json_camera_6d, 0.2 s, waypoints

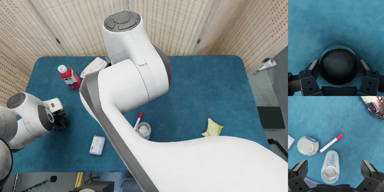R -39 -11 585, 0 39 92, 88 -44 19, 85. L -458 143 860, 0 39 92, 54 77 -33, 60. Camera 870, 0 -39 -92
{"right": {"position": [-0.039, -0.011, 0.585], "rotation": [-0.482, -0.806, 0.344, 0.876, -0.445, 0.186], "gripper": 0.085}, "left": {"position": [-0.458, 0.143, 0.860], "rotation": [0.841, -0.498, 0.213, 0.541, 0.774, -0.328], "gripper": 0.060}}

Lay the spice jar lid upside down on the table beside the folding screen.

{"right": {"position": [-0.039, -0.011, 0.586], "rotation": [-0.482, -0.806, 0.344, 0.876, -0.445, 0.186], "gripper": 0.085}, "left": {"position": [-0.458, 0.143, 0.860], "rotation": [0.841, -0.498, 0.213, 0.542, 0.774, -0.328], "gripper": 0.080}}
